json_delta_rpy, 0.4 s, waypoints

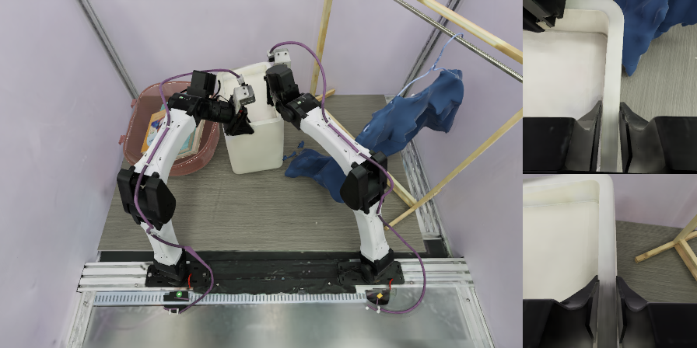R 531 -14 272, 92 13 -38, 13 -99 -1, 17. L 389 64 262, 15 -86 -48, -98 -18 1, 14. Camera -171 22 956, 49 1 -87, -1 -100 -2

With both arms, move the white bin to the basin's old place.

{"right": {"position": {"x": -5.0, "y": -5.6, "z": -8.9}, "rotation": {"roll": -2.2, "pitch": 2.2, "yaw": -0.3}, "grip": 0.00}, "left": {"position": {"x": -1.0, "y": -7.0, "z": 0.8}, "rotation": {"roll": -3.7, "pitch": -0.1, "yaw": -3.4}, "grip": 0.00}}
